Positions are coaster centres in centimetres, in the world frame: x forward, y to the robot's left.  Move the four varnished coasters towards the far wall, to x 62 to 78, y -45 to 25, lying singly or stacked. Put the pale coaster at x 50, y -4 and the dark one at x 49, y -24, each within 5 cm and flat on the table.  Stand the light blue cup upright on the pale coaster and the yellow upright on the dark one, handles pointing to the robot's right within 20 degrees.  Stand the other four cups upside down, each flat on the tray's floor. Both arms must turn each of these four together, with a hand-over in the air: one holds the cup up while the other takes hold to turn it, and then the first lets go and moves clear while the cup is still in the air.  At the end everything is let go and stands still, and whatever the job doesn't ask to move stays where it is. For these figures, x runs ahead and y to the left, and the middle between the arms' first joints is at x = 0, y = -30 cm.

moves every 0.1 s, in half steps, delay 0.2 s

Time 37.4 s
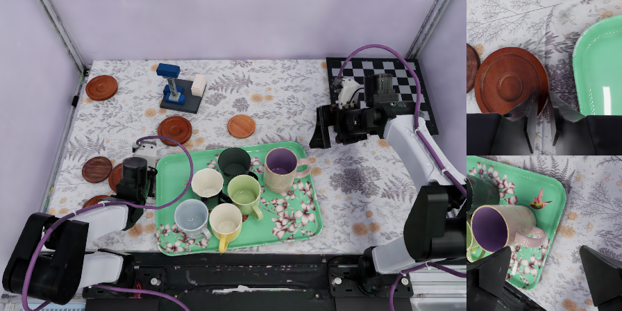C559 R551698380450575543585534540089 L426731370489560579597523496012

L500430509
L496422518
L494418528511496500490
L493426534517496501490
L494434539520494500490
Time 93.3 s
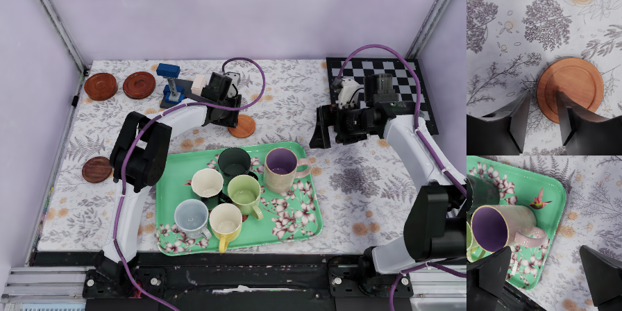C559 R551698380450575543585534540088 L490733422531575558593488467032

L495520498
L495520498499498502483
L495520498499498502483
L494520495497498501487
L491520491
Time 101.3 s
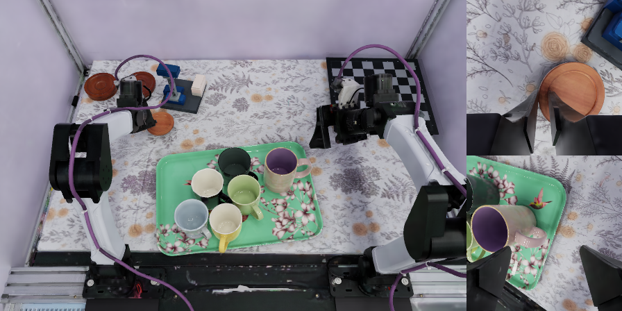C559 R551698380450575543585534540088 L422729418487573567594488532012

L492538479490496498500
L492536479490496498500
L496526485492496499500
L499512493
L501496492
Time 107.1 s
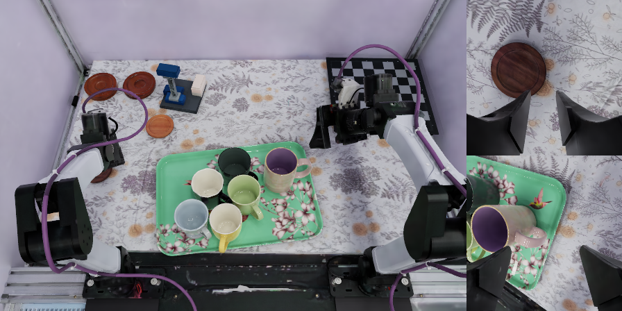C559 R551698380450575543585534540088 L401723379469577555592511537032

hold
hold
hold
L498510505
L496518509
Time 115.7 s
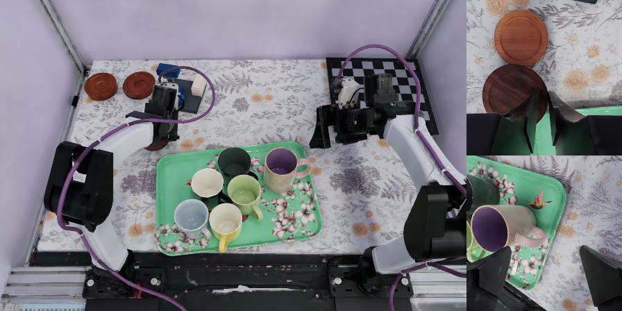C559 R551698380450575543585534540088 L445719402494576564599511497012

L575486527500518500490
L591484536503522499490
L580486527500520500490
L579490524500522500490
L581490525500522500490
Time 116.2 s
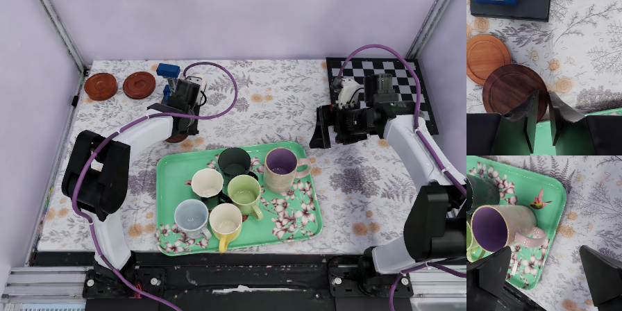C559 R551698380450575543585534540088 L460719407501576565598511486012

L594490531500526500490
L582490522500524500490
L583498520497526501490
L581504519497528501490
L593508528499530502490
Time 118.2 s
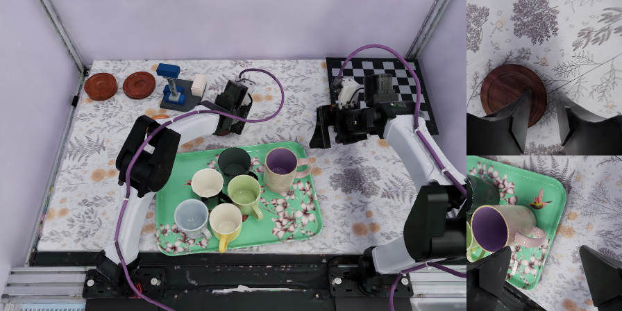C559 R551698380450575543585534540088 L492733419519575564591511460031

L510514492496506500500
L510512493496504500500
L507500490
L505486489
L499458482
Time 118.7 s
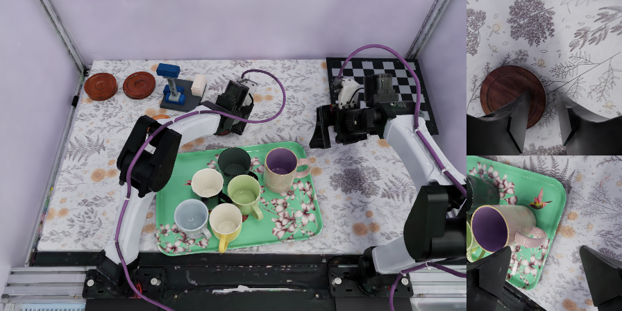C559 R551698380450575543585534540088 L493733419520574564590512458032

L496430480
L493420481
L490408487
L490408498506496496500
L493408506510496493500
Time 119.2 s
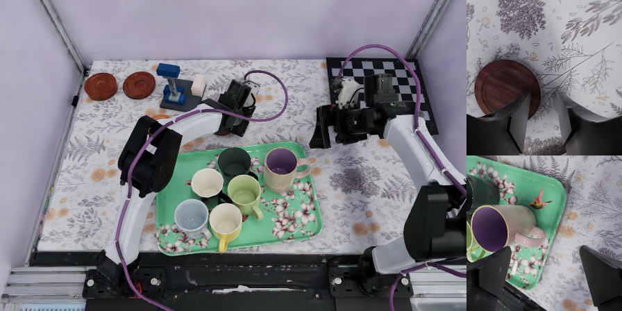C559 R551698380450575543585534540088 L494733416520579558588511454032

L496408514514496493500
L498408519517494492500
L497408521517494492500
L499406522517494490500
L499410522517494490500
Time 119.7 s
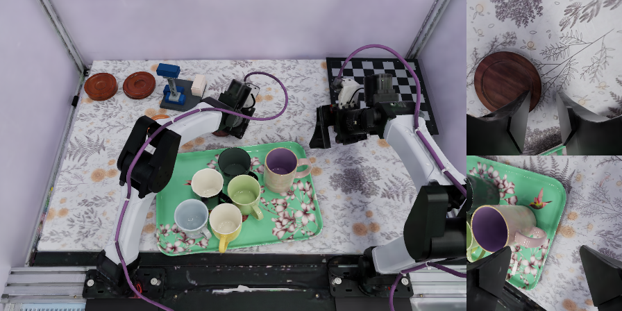C559 R551698380450575543585534540088 L493733413519581555588511453032

L498426519517494492500
L496456514511496496500
L494488508
L493510506
L495518502
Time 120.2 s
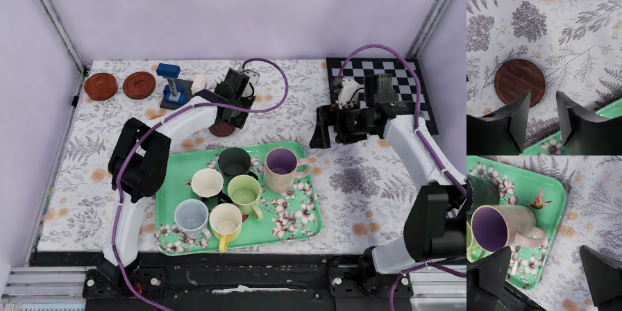C559 R551698380450575543585534540088 L494719415523576561589510455032

L497518501
L500516500
L500516500
L500516500
L500516500
L500516500
L500514500
L500510500
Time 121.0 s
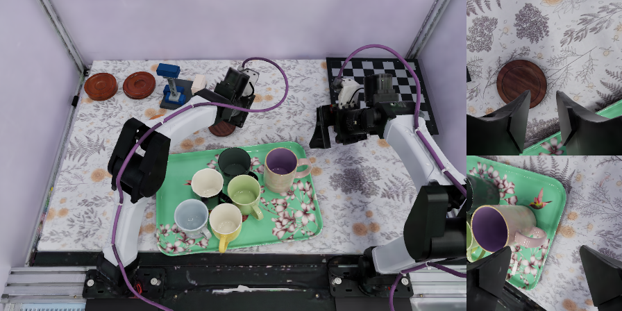C559 R551698380450575543585534540088 L494719416522575562589511456032

hold
hold
hold
hold
hold
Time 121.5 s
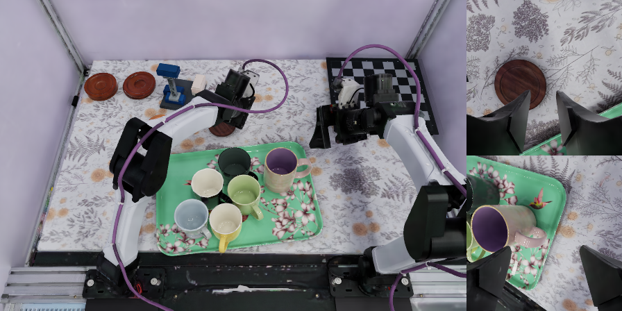C559 R551698380450575543585534540088 L494721416522576561589511455032

L499486497498498499500
L499472497
L499438497494492499500
L499406497492488499500
L488388482489484500500
L476396456484480502500
L457440419478480505500
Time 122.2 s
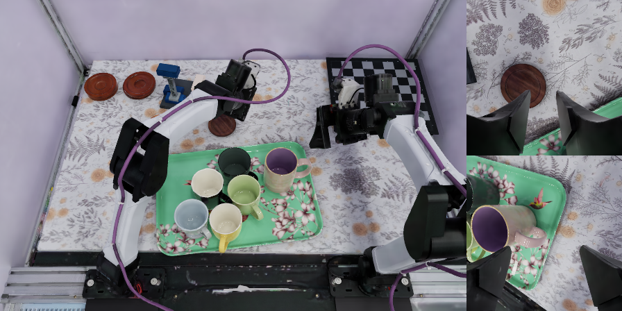C559 R551698380450575543585534540088 L495711418522574563590509458032

L445456399478480505500
L446458399483484503500
L450456392488486501500
L457462395491486500500
L453478389489486500500
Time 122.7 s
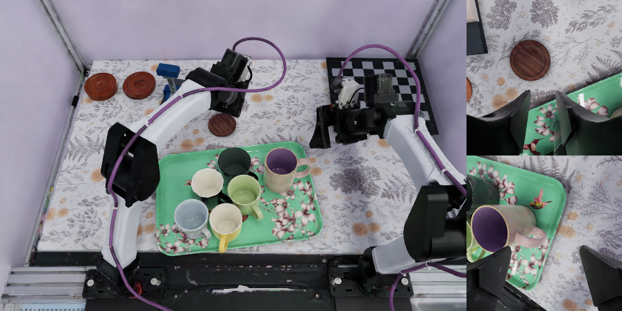C559 R551698380450575543585534540088 L489702409515580558594506468032

L465486412491488500500
L461488415493488501500
L460488412493488501500
L453490395490488502500
L461484415494490499500
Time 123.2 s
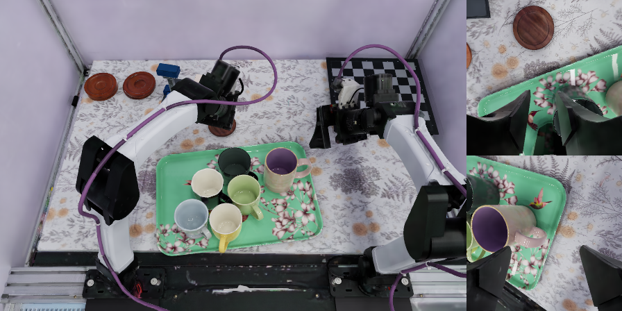C559 R551698380450575543585534540088 L483699394512582556597504474032

L461482417496488500500
L458488413493488501500
L450500396489486504500
L459498411489490504500
L455496410492488503500
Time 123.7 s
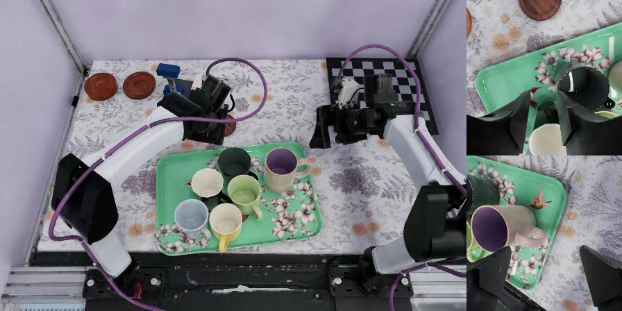C559 R551698380450575543585534540088 L477697381510584554598502480032

L453496409490488502500
L444504394487486505500
L452502413489490506500
L452502411489488506500
L450508407489488506500
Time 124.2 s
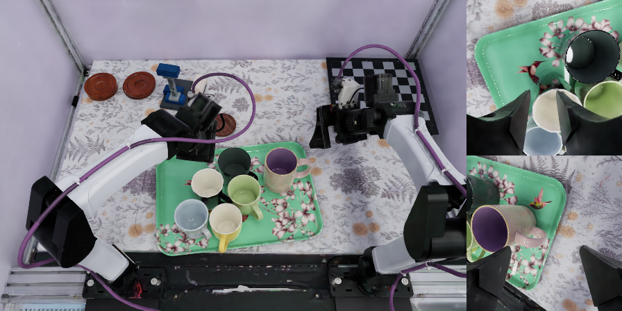C559 R551698380450575543585534540088 L471696367508585552599499486032

L443512393486486507500
L449508409488488508500
L446508410488486508500
L445516412487486510500
L441524406484486511500
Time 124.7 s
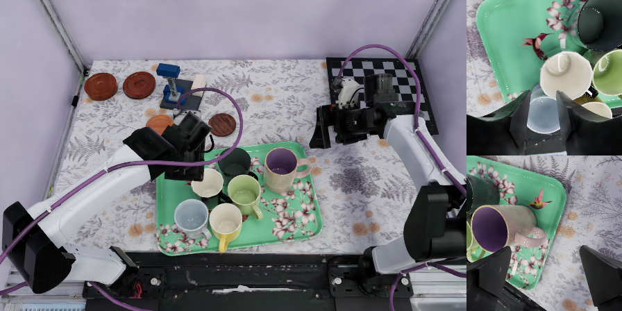C559 R551698380450575543585534540088 L466694353507586550600497492032

L446520419487488510500
L453522433490488508500
L457530444489490510500
L460534447489490510500
L461532454489492510500
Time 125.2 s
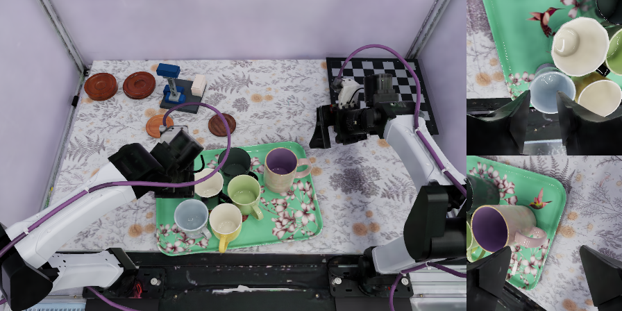C559 R551698380450575543585534540088 L461696342505588547600495498032

L463526459491492509500
L467520466493494510500
L472522470493496510500
L473526473492496512500
L472532474492496512500
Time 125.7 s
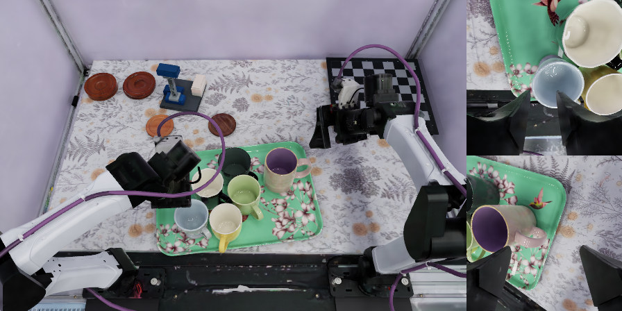C559 R551698380450575543585534540088 L459699338504589545600495502032

L473532477493496510500
L474524480496498509500
L479516484497500507500
L482510487498500505500
L483508488497500507500
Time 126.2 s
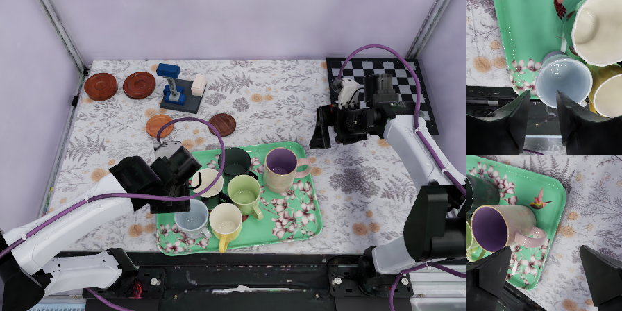C559 R551698380450575543585534540088 L458702336501591542600497504032

L482510487497500507500
L482510487497500507500
L482510487497500507500
L485508489498500505500
L488504492
L492502494
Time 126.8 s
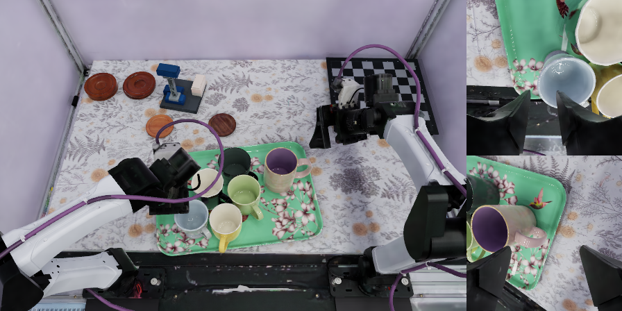C559 R551698380450575543585534540088 L457703335500591542600498504032

L495500496
hold
hold
hold
hold
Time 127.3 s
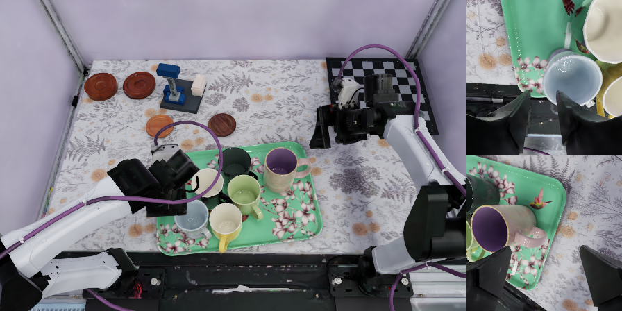C559 R551698380450575543585534540088 L455703334499591541600500504032

hold
L502514501
L502528501
L501542503
L507542508
L512536512504500495500
L516528514507500494500
L516522514507500494500
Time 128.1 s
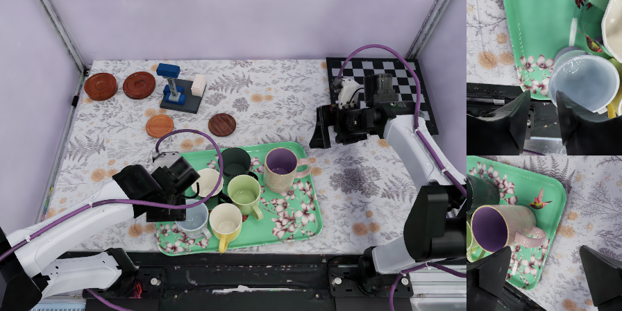C559 R551698380450575543585534540088 L454710333496592539600503504032

L514516513507500494500
L512514512505498494500
L512516512504498495500
L510518511504498495500
L511518509504498495500
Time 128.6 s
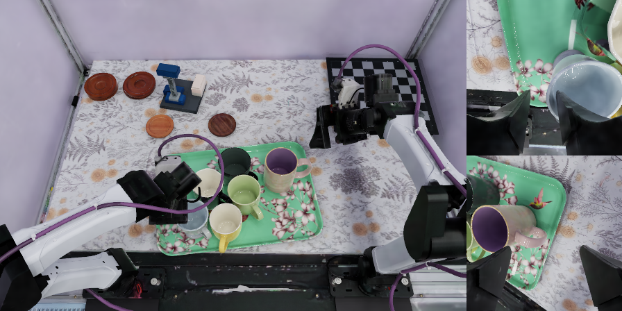C559 R551698380450575543585534540088 L454714333497592540600502503032

L511514509
L511508509
L510502511
L509502509
L507502508
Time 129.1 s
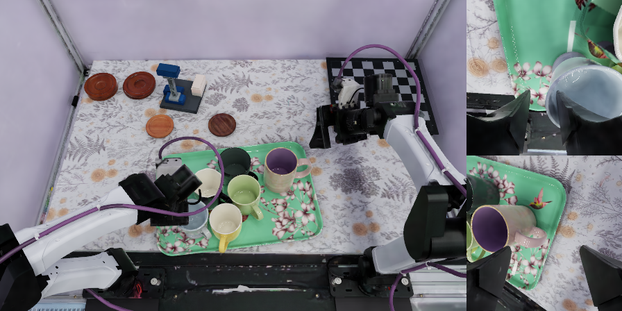C559 R551698380450575543585534540088 L455716333497591541600501504032

L506502507
L505504504500500500468
L501502503500500500468
L499502502500500500479
L488508492495502506494
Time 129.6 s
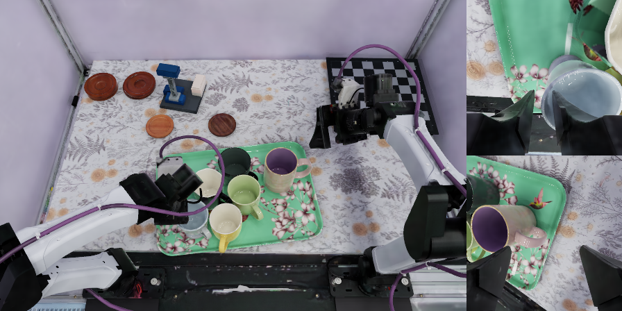C559 R551698380450575543585534540088 L457716335500590543600498504015

L486510492495502506494
L486508492495502506494
L487508490495502506494
L489508491495502506494
L489508491495502506494
L491508491496502505494
L490508493496502505494
L490508493496502505494
L491508491496502505494
L491508491496502505494
L491508491496502505494
L491508491496502505494
L491508491496502505494
L490508493496502505494
L490508493496502505494
L490494493496502505494
L490480493496502505494
L479456497496500509494
L467430501496498514494
L443410520496492518494
L433394547503484517494
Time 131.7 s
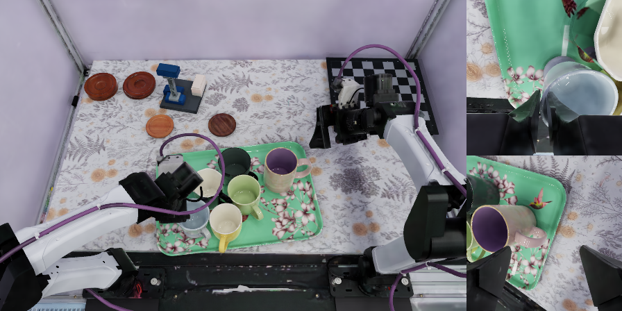C559 R551698380450575543585534540088 L456715334498591542600500504007

L441400577515478507494
L451416590521478503494
L456434592522480499494
L468442602525480494494
L477442615530478487494
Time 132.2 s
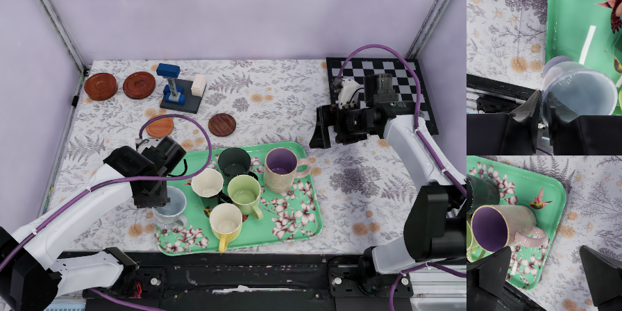C559 R551698380450575543585534540088 L441705340480592534597516516007

L486442630534478482494
L501444615537484481494
L506446619538484478494
L506446623537482475494
L501446639537476471494
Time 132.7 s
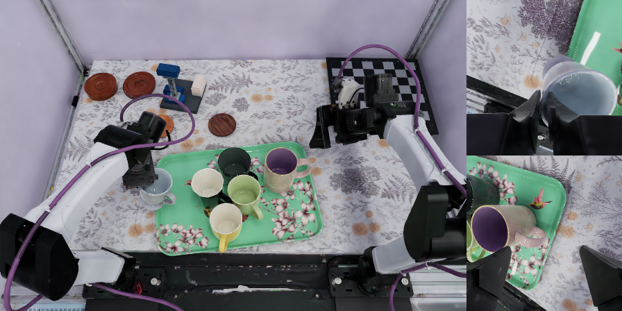C559 R551698380450575543585534540088 L432705352473591531594518530007

L505444625537480475494
L509448627537480475494
L510448629537480477494
L503450644535472476494
L504448629536476479494
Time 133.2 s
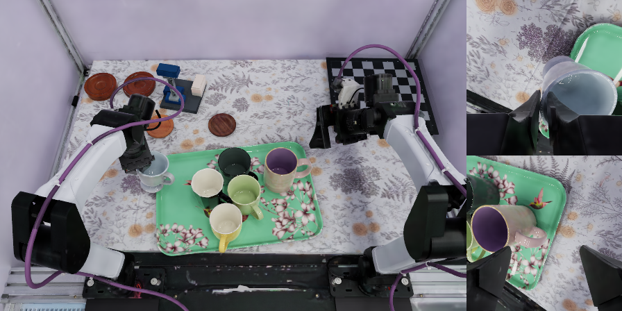C559 R551698380450575543585534540088 L429705364474592530590512542007

L506450628535472481494
L506450628535470481494
L502452643532464482494
L501454621532470483494
L500456616531468485494
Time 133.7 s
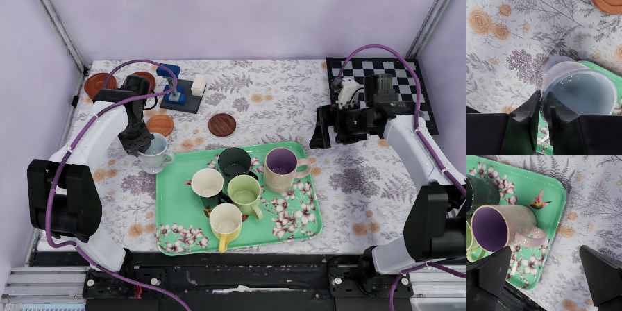C559 R551698380450575543585534540088 L427707379473592527584509554007

L501454610530468487494
L500450623533466486494
L498452613532468488494
L497456595529470489494
L496454582528474491494
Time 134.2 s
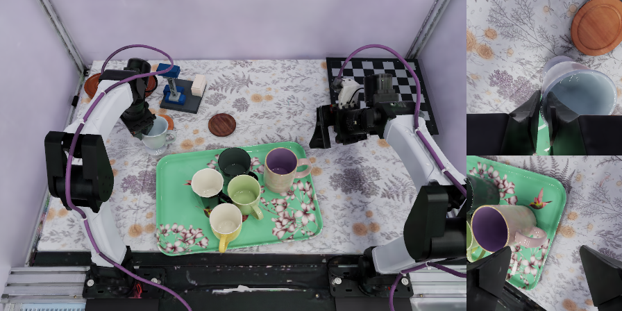C559 R551698380450575543585534540088 L426711395472593524575506566007

L498450578527476493494
L497450575529478493494
L497448571529480493494
L497450566529482493494
L495448559528484495494
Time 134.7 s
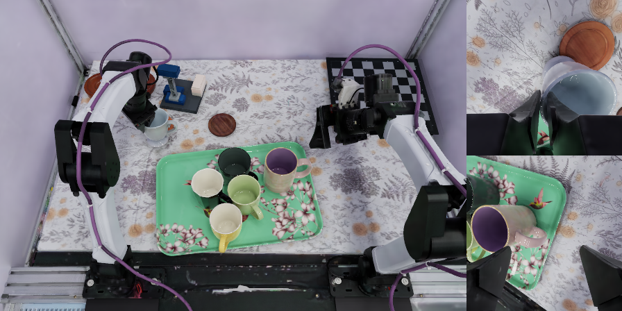C559 R551698380450575543585534540088 L425713402471593522568504573007

L495452559527486494494
L496456557527486494494
L495460559527486494494
L497460556527488494494
L498460554526488496494
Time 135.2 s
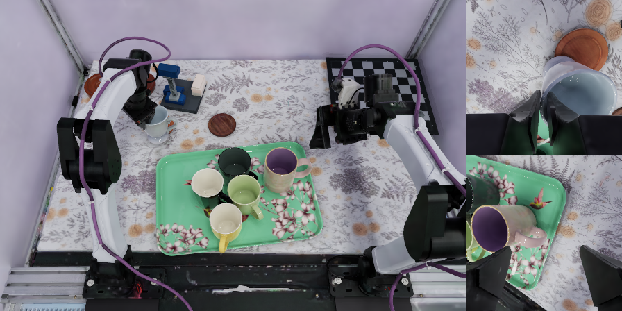C559 R551698380450575543585534540088 L425714404470593521565503576007

L499460552526490496494
L499460552526490496494
L497460551526490496494
L498458549526490496494
L498458548526492496494
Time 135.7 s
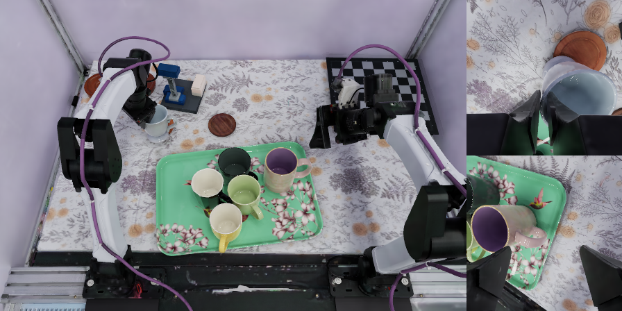C559 R551698380450575543585534540088 L425714405470593521564503577007

L499460541523494497494
L500466529517498497494
L500476515512500499494
L500482504
L503486499
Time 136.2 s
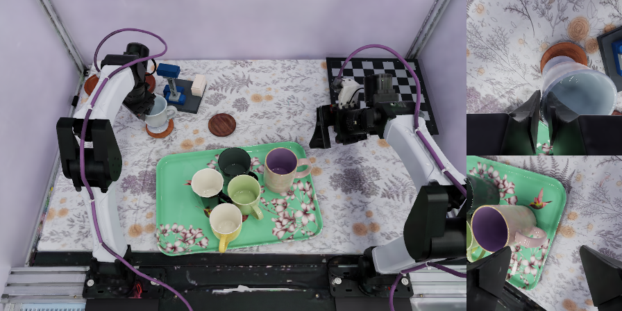C559 R551698380450575543585534540088 L424711411470591528561495579007

L502488496
L502488496
L502488496
L502490496
L502492496
L502498496
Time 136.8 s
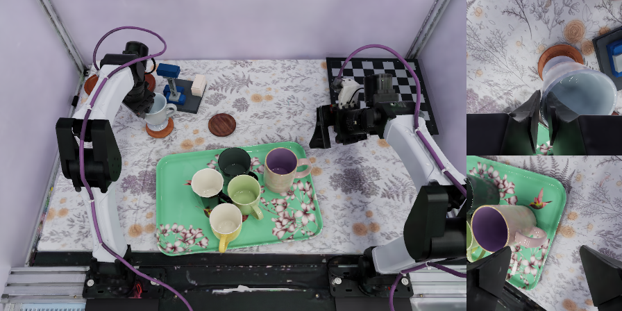C559 R551698380450575543585534540088 L424710412471591530561493579007

L502504496
L502508496
L502510496
L502510496
L502510496
L502510496
L502508496
L502508496
L501506498
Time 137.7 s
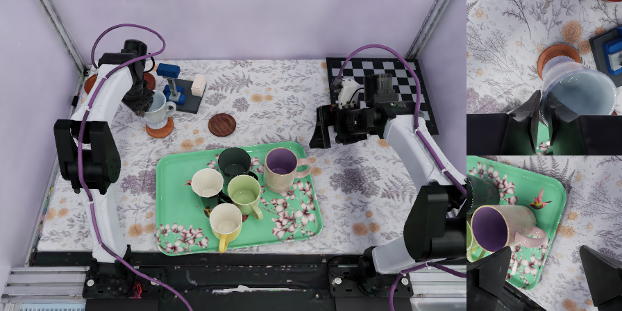C559 R551698380450575543585534540088 L424708411471590532561492579007

L501506498
L503504499
L502504501
L501510503501500498494
L498516504502502495494
L498526505506504492494
L494530508509506489494
L492522512512504492494
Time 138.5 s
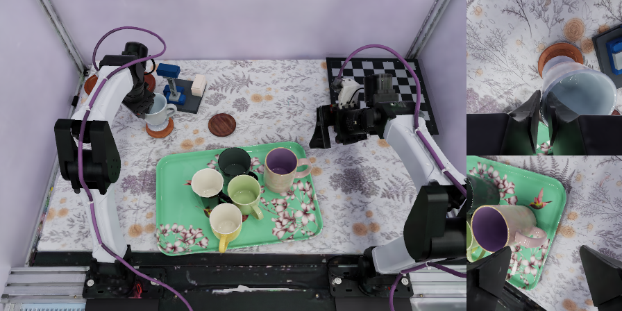C559 R551698380450575543585534540088 L425711411472591530562493578007

L494506517514504493494
L496502518512502497494
L498504514508500497494
L498504510
L497504507
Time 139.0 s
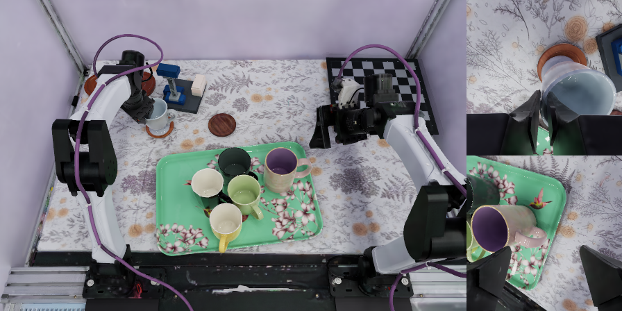C559 R551698380450575543585534540088 L424716411476591534563488577007

L496504505
L497504503
L497504503501498498528
L497504503501498498528
L496504500500498500525
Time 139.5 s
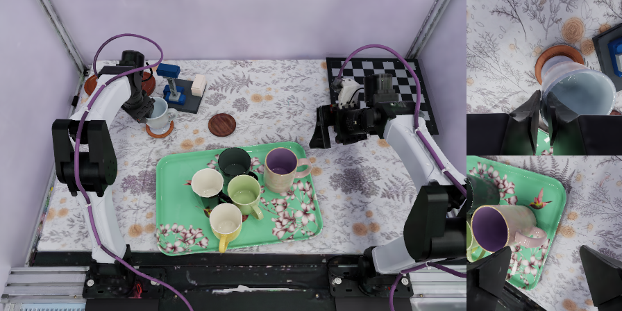C559 R551698380449575543585534540088 L424716412477591535563487576008

L495506496
L497506492
L500506491
L500506491
L500498491
L500486491
L502464490
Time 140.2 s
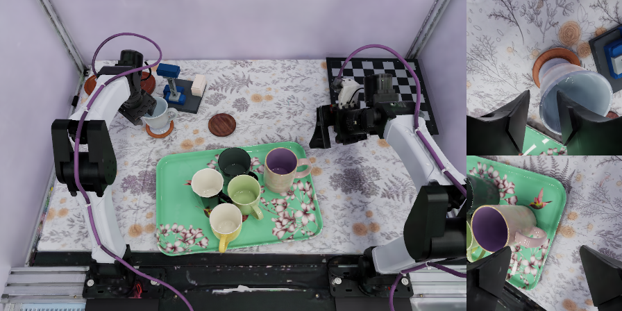C559 R551698380449575543585534540088 L424716413477590537563485576034

L504440491
L507418494
L508402497
L510414493
L507430490
